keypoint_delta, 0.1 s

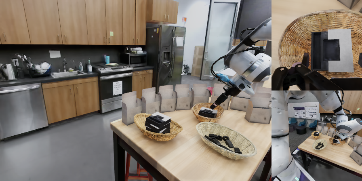R 442 346 779, -49 84 22, 60 15 79, 88. Camera 423, 0 31 95, 100 -1 0

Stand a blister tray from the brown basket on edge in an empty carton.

R502500504501501504495500497
